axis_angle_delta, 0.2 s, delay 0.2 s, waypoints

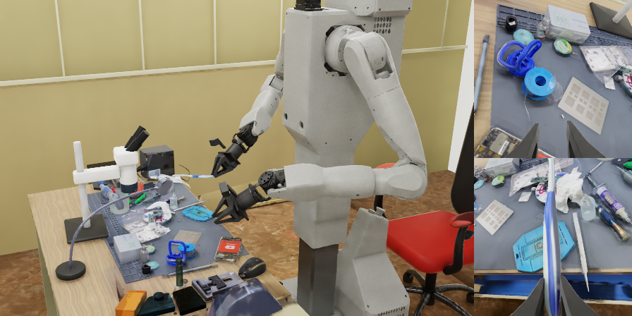R 380 -169 124, 78 27 -56, 11 -95 -30, 13. L 509 195 126, 76 -30 -57, -11 -93 35, 24. Camera 1051 1681 908, -36 -87 -34, -92 38 0

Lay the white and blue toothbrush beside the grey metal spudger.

right position: 0.3 5.0 0.0; rotation: 0.96 -0.29 0.03 3.2; gripper: 0.8
left position: -3.5 -3.5 1.9; rotation: -0.97 0.09 -0.24 3.4; gripper: 2.5
